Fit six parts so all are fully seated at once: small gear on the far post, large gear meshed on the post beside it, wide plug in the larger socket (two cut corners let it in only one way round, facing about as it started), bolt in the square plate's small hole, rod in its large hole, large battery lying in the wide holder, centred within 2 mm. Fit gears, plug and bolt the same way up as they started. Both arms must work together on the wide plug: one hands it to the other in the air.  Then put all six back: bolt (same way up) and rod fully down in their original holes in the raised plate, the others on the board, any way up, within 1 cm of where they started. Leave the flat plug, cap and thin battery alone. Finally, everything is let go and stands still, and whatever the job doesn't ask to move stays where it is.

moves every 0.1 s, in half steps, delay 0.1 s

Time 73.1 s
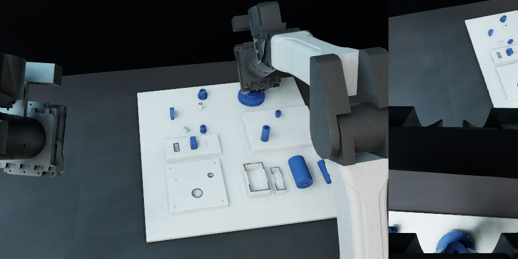C550 R528675425487580558598500520030 L442638346507579561599499490030

R498434508
R481428502510494502490
R462428497514490503490
R441446480514484503490
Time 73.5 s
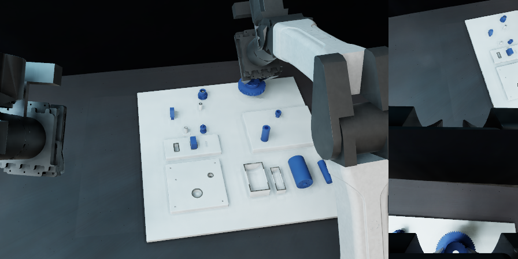C550 R528665427487578561598500521030 L442638346507579561599499490030

R420464466512478503490
R432488467506480501490
R432504465506478501490
R434510466508478500490
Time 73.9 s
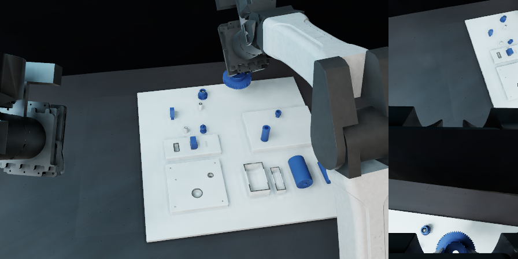C550 R517659422481576563596501529030 L442638346507579561599499490030

R451512474506482499490
R444500476510480500490
R431490477516476502490
R445490481514480501490
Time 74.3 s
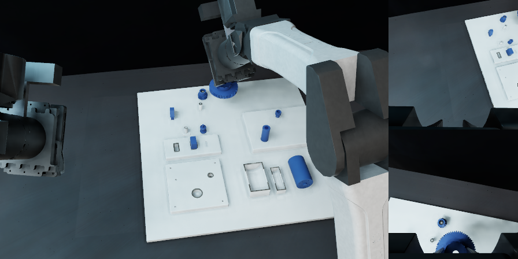C550 R510660417477576561594501535030 L442638346507579561599499490030

R444502486514480503490
R449512498514482503490
R459520500510484502490
R470530505508488500490
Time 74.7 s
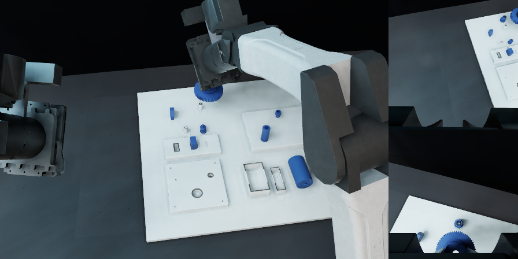C550 R502660414471574561591501542030 L442638346507579561599499490030

R476534513506490499490
R482542514504492499490
R487550513502494499490
R487556511500494498490
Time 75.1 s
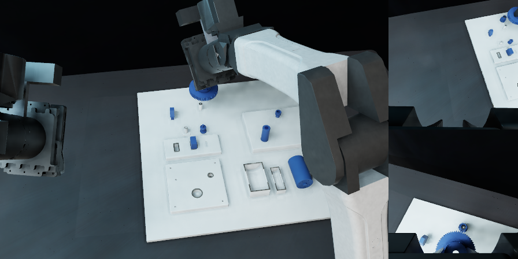C550 R500659415469571563590500543030 L442638346507579561599499490030

R487564509499494496490
R490570506497494495490
R491572504495494495490
R491570502495494495490
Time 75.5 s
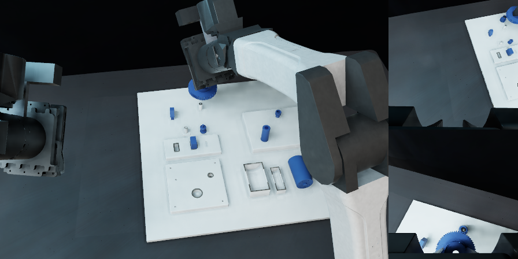C550 R499659415469571563590500543030 L442638346507579561599499490030

R492568500495494495490
R491564502495494495490
R491562502495494495490
R491560502497494495490
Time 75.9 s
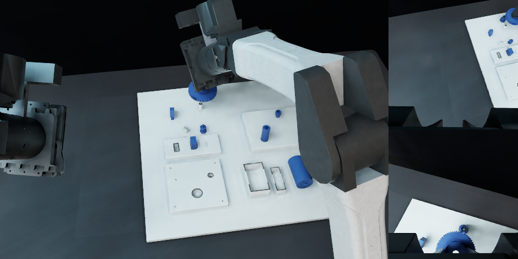C550 R499661415470572563590501543030 L442638346507579561599499490030

R491558502497494495490
R491554502497494495490
R491554502497494495490
R492550498497494495490
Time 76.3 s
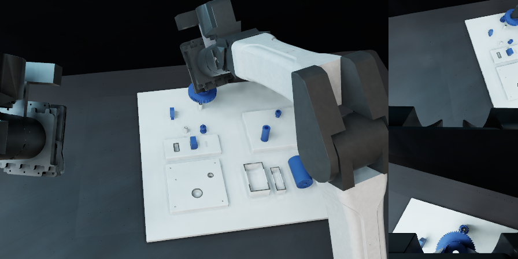C550 R499663416470572562590500544029 L442638346507579561599499490030

R497536497499494498490
R499516498
hold
R499494504
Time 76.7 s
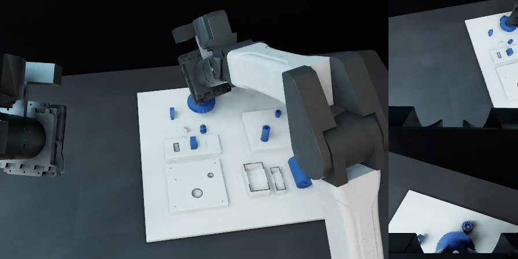C550 R498669415469574560589499546029 L442638346507579561599499490030

R500496502
hold
hold
R505500497
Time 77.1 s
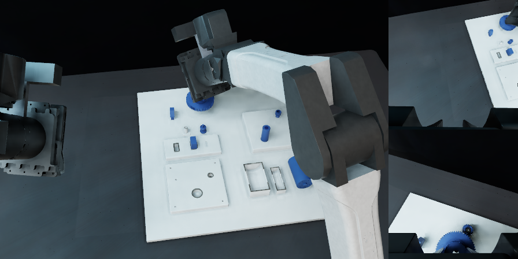C550 R498668416468573561588499547029 L442638346507579561599499490030

R503500497
R502500499
hold
R502496499
R506502501498502500490
R508506502
R508510502
R506514501496502499490
R504516501
R504518501
R504520501
R503522503
R503522505
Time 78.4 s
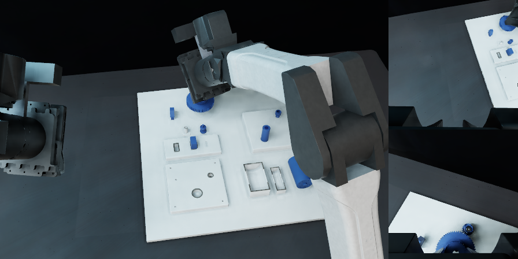C550 R498669416469573561588499547029 L442638346507579561599499490030

R502520507
R502516507
R502512509
R502508509
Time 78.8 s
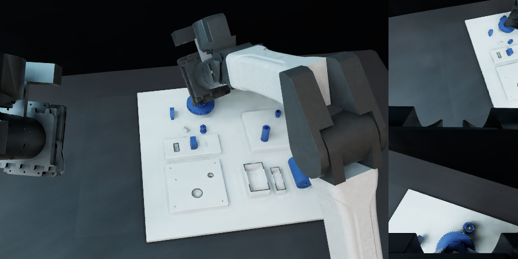C550 R498671415469574560588499547029 L442638346507579561599499490030

R502506509
R502506509
R502506509
R500506508
R501506506
R501504504
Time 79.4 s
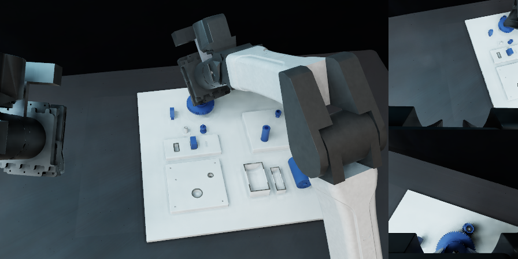C550 R498672416469574560589499546029 L442638346507579561599499490030

hold
R498490500
R500488500
R500490500
R500490500
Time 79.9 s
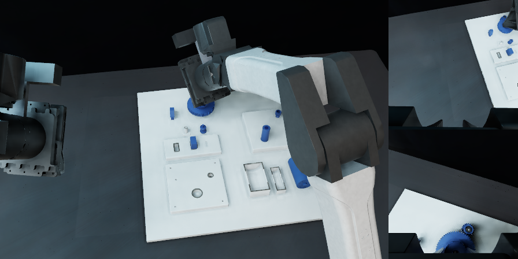C550 R498673416469574560589499546029 L442638346507579561599499490030

R500492498
R500494498
R500494498
R500494500
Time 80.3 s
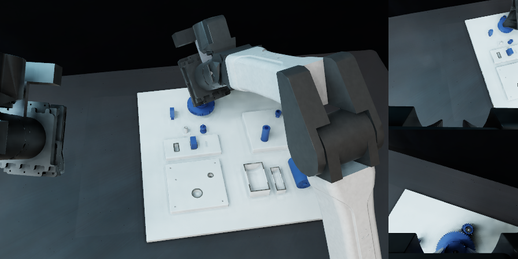C550 R498673416469574559589499546029 L442638346507579561599499490030

R500494500
R500494500
R500494502
R498498500
R498502500
R498508500
R498512500500500500490
R498516500
R498520500498500500490
R498520500
R498518500
R498520500
R498520500
R498520500
R498518500
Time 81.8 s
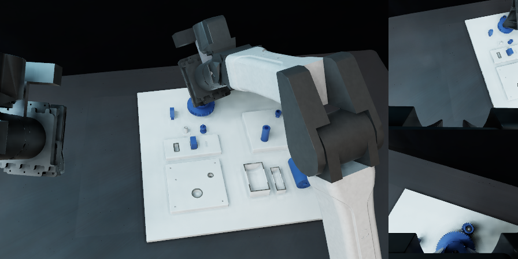C550 R498674416470575559589500546029 L442638346507579561599499490030

R498514500
R500510500
R500504500
hold
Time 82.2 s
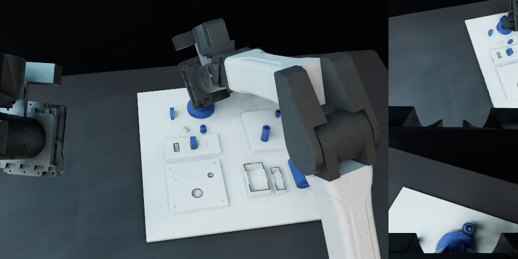C550 R498675416470575559589500546029 L442638346507579561599499490030

hold
R500502498500500498521
R500502498500500498521
R502502499500500498516
